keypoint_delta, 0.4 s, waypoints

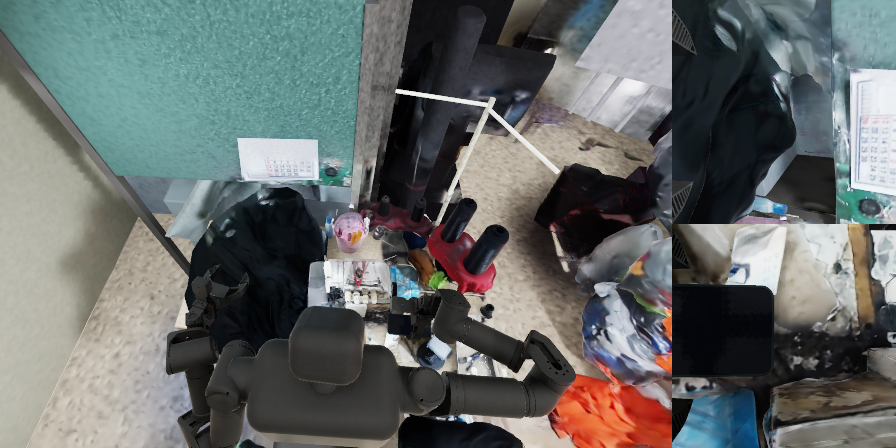R 275 1213 383, -20 98 2, 9 0 100, 94. L -335 1044 522, 30 26 92, 95 0 -31, 94. Camera 1232, 1 83 56, 100 -1 0

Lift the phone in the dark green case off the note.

R490514499499499499499500499
